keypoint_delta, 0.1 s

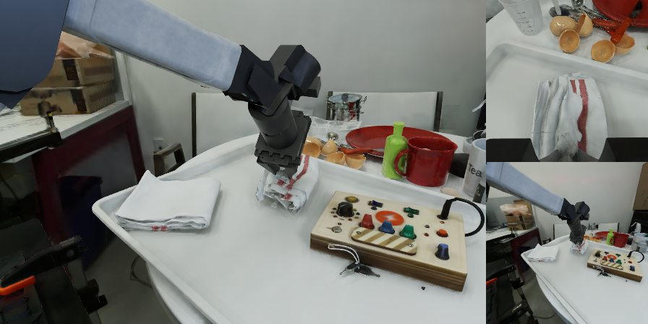R 63 266 554, 25 68 69, 90 9 -42, 21. Camera 324, -2 39 92, 100 5 0

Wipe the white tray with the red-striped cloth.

R501496506546502482507495497
